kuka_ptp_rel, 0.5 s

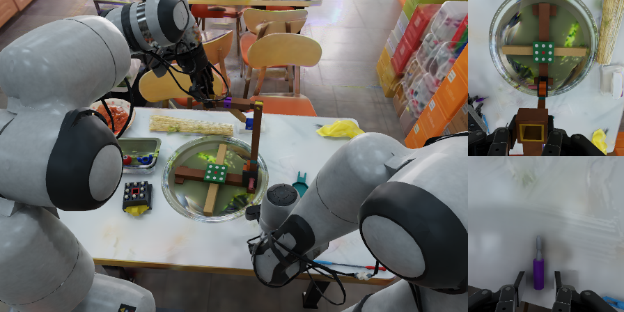R joints 16 2 21 -169 -1 170 21, 249 -84 16, -1 -1 -100, 30 -95 1, 39. L joints -8 2 0 -104 -18 105 -88, 559 121 365, -4 -29 -96, 100 -10 -1, 37. Camera -120 -2 952, 63 5 -78, 8 -100 0

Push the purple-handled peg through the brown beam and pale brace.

R: PTP_REL {A1 -0.09, A2 -0.39, A3 0.20, A4 -0.04, A5 0.47, A6 -0.29, A7 0.01}
R: GRIP(0.1)
L: GRIP(0.1)
